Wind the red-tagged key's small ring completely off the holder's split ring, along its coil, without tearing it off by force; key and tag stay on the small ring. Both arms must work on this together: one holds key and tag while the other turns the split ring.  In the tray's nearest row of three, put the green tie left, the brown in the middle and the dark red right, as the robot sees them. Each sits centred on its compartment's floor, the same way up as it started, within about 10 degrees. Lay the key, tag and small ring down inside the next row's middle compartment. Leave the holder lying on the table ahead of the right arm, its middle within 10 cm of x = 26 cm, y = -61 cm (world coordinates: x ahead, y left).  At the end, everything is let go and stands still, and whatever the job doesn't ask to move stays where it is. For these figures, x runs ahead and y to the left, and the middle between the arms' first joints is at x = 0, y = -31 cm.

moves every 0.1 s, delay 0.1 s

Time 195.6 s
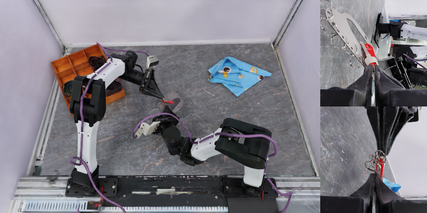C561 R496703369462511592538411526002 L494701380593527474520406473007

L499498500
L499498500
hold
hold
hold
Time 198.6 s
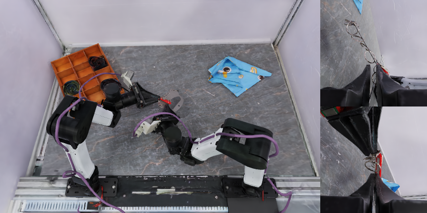C561 R497701369463508593541412524002 L492703380590510543521405478007

R500509499498499496499 L502493499503502499500
R500510499498499497499 L501494499
R500510499498499497499 L501494499
R500509499498499497499 L501494499
R500509499498499497499 L501494499
R500509499498499497499 L501494499
R500509499498499497499 L501494499
R499508499498499497499 L501494499
R499508499499499497499 L501496500
R499508499499499497499 L501498500
R500508499 L500500500
R500508500 L500502500
R500508500 L498503501
R500508499498499498499 L497504502
R499509499498499497499 L494505504
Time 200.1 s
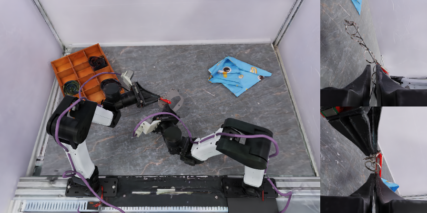C561 R497700369463507593541412523002 L492703380590509543521405476006

R499509499498499497499 L493505506
R499508499 L492508507
R502494501502502503499 L488520509493498502500
R503484502504503507499 L488530509488496504500
R503482502504504508499 L488533511486494505500
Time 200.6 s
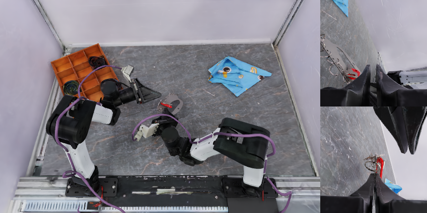C561 R495707368460517590531410530002 L492695379593499537514408462007

R504483502504504508499 L490534510485494505500
R504484502504504507499 L491535510485494505500
R503487502503503506499 L491535510485493505500
R502490501502502504499 L491535511485493505500
R501494500 L491534510485493505500
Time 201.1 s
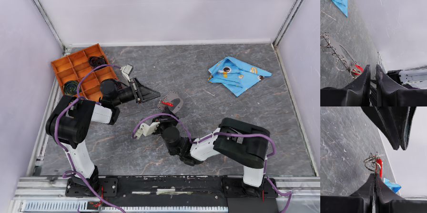C561 R496704369462512592537411527002 L491695380593499537514409462007

R500496500 L494533507486495505500
R500498500 L496527504488496504500
R499499499 L498519500491498503500
L499512499494499502500
L499507498497500501500
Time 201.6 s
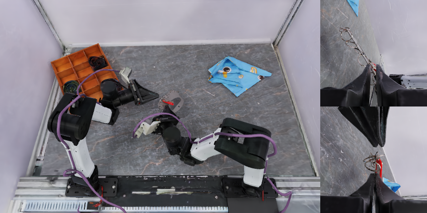C561 R496703369463510592539411525002 L489702382591506541518405473007

L500504497
R499502500 L500502497
R499502500 L500501497
R499502500
R499502500
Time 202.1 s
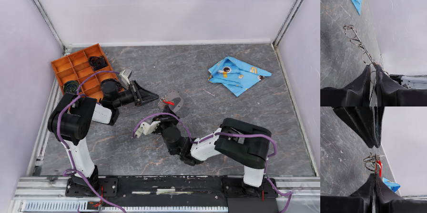C561 R496703369463510592539412525002 L489703382591508541519405476007

R499502500
hold
hold
hold
hold
hold
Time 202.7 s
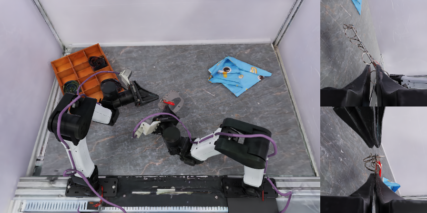C561 R496703369463511592538411526002 L489704382591508541519405476007

hold
L501494501501503505500
L502489502501506511500
L503483502501508516500
L503473502503511517500
L502476496502512519500
L501488489498513521500
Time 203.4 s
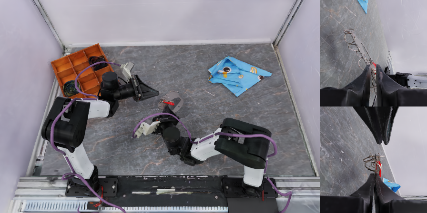C561 R496703369463511592538411526002 L489699385591519538531410470007

L500497482495514522500
L498498479495514523500
L499496476496514523500
L499493474497514523500
L499493474497514523500
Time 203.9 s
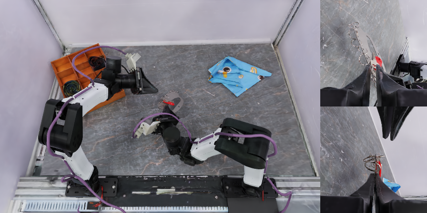C561 R496703369463511592538411526002 L488697385587541527549420465007

L497494474497514523500
L496496475497513524500
L495501475495513525500
L495506478494509519500
L495506480493506513500
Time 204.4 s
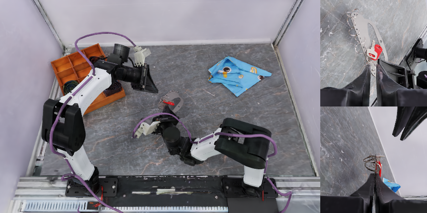C561 R496703369463511592538411526002 L488692381577562517562435455007

L495506483494503507500
L499501488495502504500
L501498491497502502500
L502497492497502501500
L503496494
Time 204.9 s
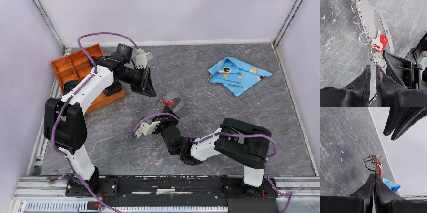C561 R496703369463511592538411526002 L486695378572569512566439456007

L503495496
L502497498
L502498499
L501499500
hold
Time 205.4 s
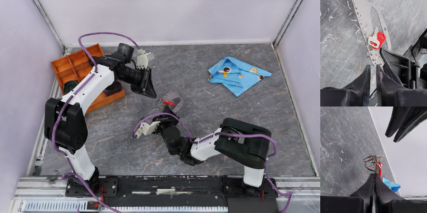C561 R496703369463511592538411526002 L487694377571570510566439456007

hold
R500499500500493501499 L500500500494497497500
R500498499501486501499 L499500501488493495500
R500497499501480502499 L497501501483490492500
R502493499502477503499 L496500500480488489500
R499486499503476505499 L492499501479486487500
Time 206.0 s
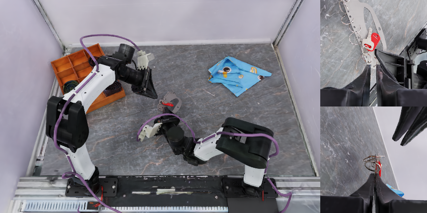C561 R496706368452513587534412532002 L487695376573568507565434463007

R496483497504474506499 L491500500478486486500
R494484496504473506499 L492503499478486485500
R494485495504472505499 L493502499479486483500
R493485494504472505499 L494502498480486482500
R492485492504471505499 L494500498482486480500
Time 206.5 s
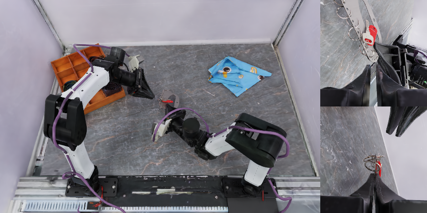C561 R497704371431512572529414542002 L484696376580559505559420490007

R491484491505471506499 L495496498485486479500
R492485490505471505499 L495491498488486478500
R492485489505471505499 L495485498491486477500
R492488489505471505499 L495480500494486476500
R492489489505477504499 L496479502498490481500
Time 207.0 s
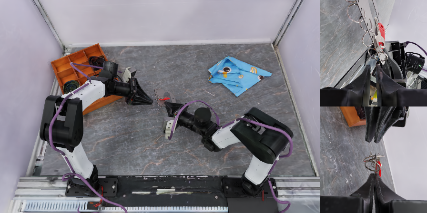C561 R496702372413507549521415549002 L483702373589544509542411519007

R492490490505484503499 L497478504501494486500
R492490491504490502499 L498478505503497491500
R494490495504494502499 L497482502503498493500
R497490498504497502499 L495487499502499495500
R498490500504498502499 L495489497502499496500
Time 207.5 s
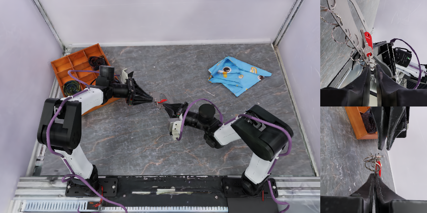C561 R495702369407506535515416552002 L483699375593534514530407523007

R499492501504499502499 L495491497501499497500
R500493501503500502499 L497495498
R501496502
R502499502 L500502499
R501501501 L500503499
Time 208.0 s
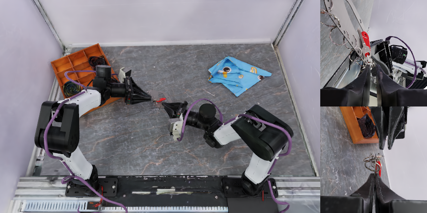C561 R494699369406502534516414549002 L482696375594530515527406521007

R501503501 L500503500
R501503500 L500502500
R501503500 L500502500
R501503500 L500502500
R500503500 L500502500
R500503500
R500503500
hold
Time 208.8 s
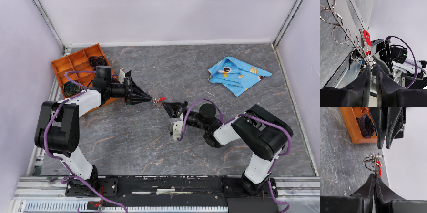C561 R494699369406502534516414549002 L482696374594530515527406522007

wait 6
L500504500
L500506499
L501508499
L502508499
L504507501
L506506502
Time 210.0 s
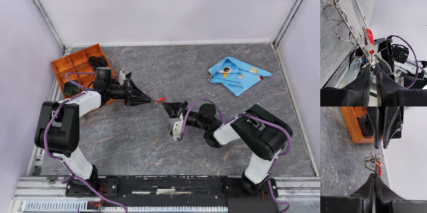C561 R494699369406502534516414549002 L482697373594531515527407523007

L505504504
L504504504
L504505503
L504505503
L504505503
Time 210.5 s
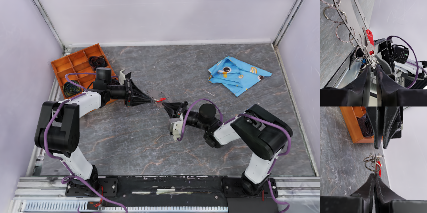C561 R494699369406502534516414549002 L482697374594530516526406522007

L504504502
L503502501
hold
hold
hold
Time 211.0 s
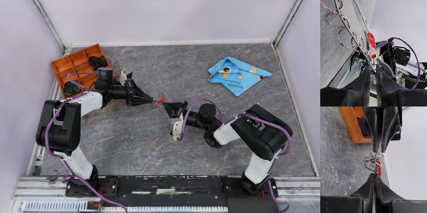C561 R494699369406502534516414549002 L483699374594531516527406522007

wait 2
L501500500
L502500500
L503500500
L503501500
L502501501
hold
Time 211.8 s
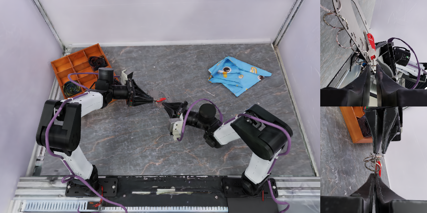C561 R494699369406502534516414549002 L484699374594531516527406522007

hold
hold
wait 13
L500499500500500500492
L500499500500500500492
hold
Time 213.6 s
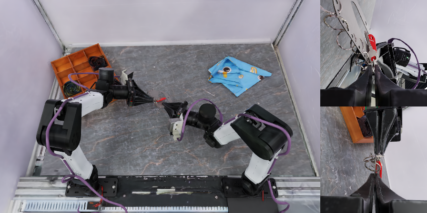C561 R494700369406502534516414549002 L484699374594531516527406522002

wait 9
L500498500507499503499
L500497500513499505499
L500496500518498507499
L500494499523498508499
R500498499 L499494498525497509499
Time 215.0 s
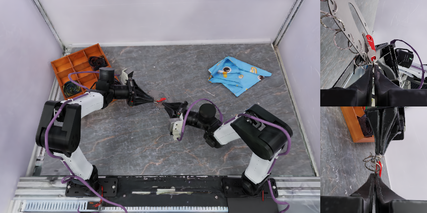C561 R494700369406503534516415549002 L484699375593533519530406516001

R500498499 L499494499527497509499
R500498499 L499494501528497510499
R500498499 L499494502528498510499
L499495502528499510499
L499495502528499510499
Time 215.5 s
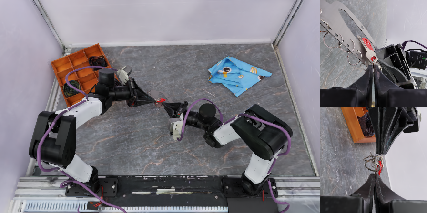C561 R494700369406503534515415550002 L485697374588536530540408493001

L498495502528499510499
L498495502528499510499
L498495502528500511499
L498495502528500511499
L497496503522500508499
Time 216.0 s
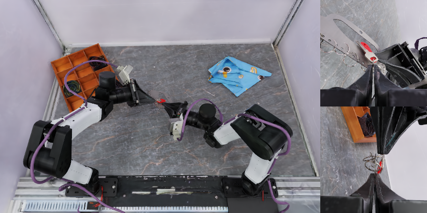C561 R494700369406503534515415550002 L485696373585536540549419469001

L497497503515499506499
L497498504510499503499
L497498503508499502499
R500498500 L497497502507500502499
R500498500 L498497501506500501499
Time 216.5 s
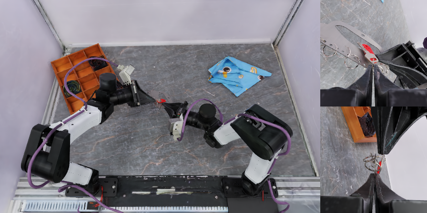C561 R494700369406503534515415550002 L485696374583535544553425460001

R500498501 L498497501505500501499
R500498501 L499497501503500501499
R500498501 L499498501
L499498501
L500499501
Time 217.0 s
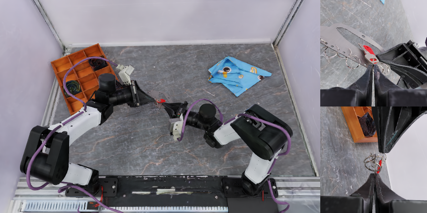C561 R494700369406503534515415550002 L485696374582534545554428456001

hold
hold
hold
hold
hold
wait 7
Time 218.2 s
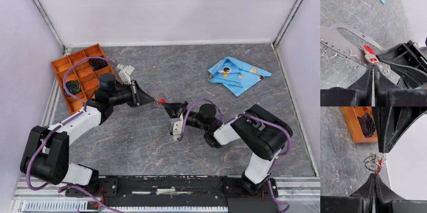C561 R494700369406503534516414549002 L485695374582535545554428456001

hold
R500499500504500498499 L500499500505501499499
R500499500507501497499 L500499499510502499499
R500499500509501496499 L500499498514503500499
R500501500510502495499 L499500496517504500499
R500502499511502494499 L499502494519505501499
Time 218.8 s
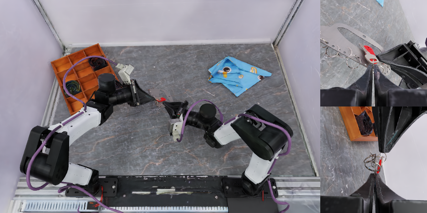C561 R495699370407502535515412544002 L485694375583531547553430452001

R500502498512502494499 L500502493520505501499
R500503498512502494499 L500504493520505501499
R500504497512502494499 L500505492519505501499
R500504497512502494499 L500505492519505502499
R500504497513502494499 L500505492520505502499
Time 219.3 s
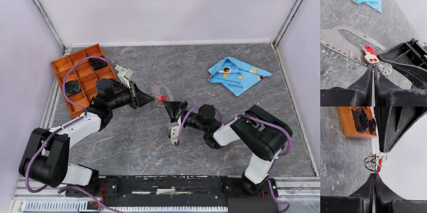C561 R495699370408503538510406532002 L485693374585521549551442436001

R500504497513502494499 L499505492520504502499
R500504497513501494499 L499505492520504502499
R499504497510501495499 L499506493515503502499
R500505497507500497499 L499506494510502502499
R499506497504500498499 L499508495505501502499
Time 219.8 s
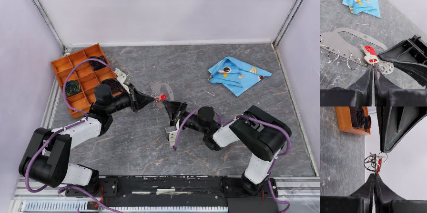C561 R495698370409503540505402519002 L485692374586511549549457424001

R499508497 L499510494
R499509496 L499512494
R499509496 L499512494
R499508496 L499511495
R499504498 L500507497
